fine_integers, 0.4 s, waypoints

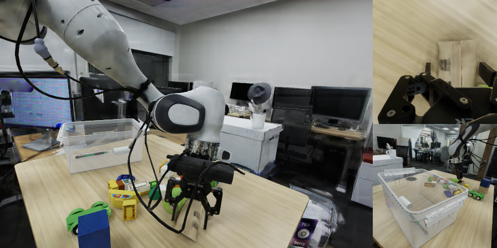R 472 -395 13, -27 -5 -96, -42 91 7, 78. Camera 147 -606 371, 79 57 -24, 60 -80 5
47242,-39515,1323,6299,-27950,-148,7770

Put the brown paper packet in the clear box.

47294,-39613,1204,6317,-27944,-141,7389
